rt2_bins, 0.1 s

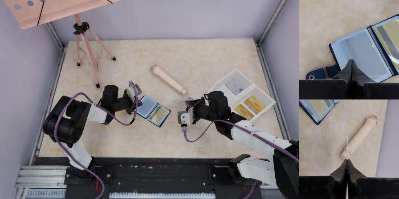R 291 -120 114, 49 71 -50, 60 14 79, 0. L 338 96 33, 47 -78 -42, -85 -52 1, 0. Camera -158 15 962, 48 3 -87, 1 -100 -3

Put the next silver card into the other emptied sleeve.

0 124 134 123 128 125 135 255 128 128 128 128 128 128 255
